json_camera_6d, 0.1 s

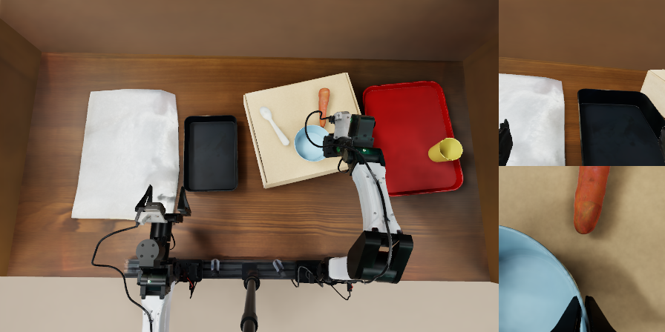R 254 -83 967, -19 -27 95, 98 -9 17, 5. L -241 72 874, 5 -96 26, 99 2 -12, 95. Camera 1056, 0 -18 -98
{"right": {"position": [0.254, -0.083, 0.967], "rotation": [-0.042, -0.959, -0.279, 0.981, -0.092, 0.170], "gripper": 0.005}, "left": {"position": [-0.241, 0.072, 0.874], "rotation": [-0.113, -0.265, -0.957, 0.992, 0.015, -0.121], "gripper": 0.095}}

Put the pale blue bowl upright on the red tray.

{"right": {"position": [0.259, -0.088, 0.941], "rotation": [-0.043, -0.961, -0.273, 0.981, -0.091, 0.169], "gripper": 0.000}, "left": {"position": [-0.241, 0.072, 0.874], "rotation": [-0.113, -0.264, -0.958, 0.992, 0.016, -0.121], "gripper": 0.095}}
